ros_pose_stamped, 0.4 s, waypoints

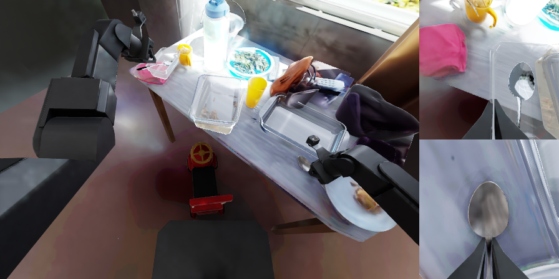R 409 -334 15, 15 6 -99, 44 -90 1, 7. L 776 222 186, 48 -35 -81, -36 -91 19, 1. Base. Camera 217 23 572, 50 -1 -86, -1 -100 1
right_pose: {position: {x: 0.4090, y: -0.3344, z: 0.0155}, orientation: {x: -0.971, y: -0.226, z: -0.080, w: 0.015}}
right_gripper: {position: 0.0070}
left_pose: {position: {x: 0.7756, y: 0.2215, z: 0.1859}, orientation: {x: 0.938, y: -0.149, z: 0.277, w: 0.144}}
left_gripper: {position: 0.0014}
base: {forward: 0.0000, left: 0.0000, turn_left: 0.000}

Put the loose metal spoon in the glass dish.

right_pose: {position: {x: 0.4429, y: -0.2916, z: 0.0492}, orientation: {x: -0.969, y: -0.226, z: -0.097, w: 0.020}}
right_gripper: {position: 0.0000}
left_pose: {position: {x: 0.7757, y: 0.2216, z: 0.1860}, orientation: {x: 0.938, y: -0.149, z: 0.277, w: 0.144}}
left_gripper: {position: 0.0000}
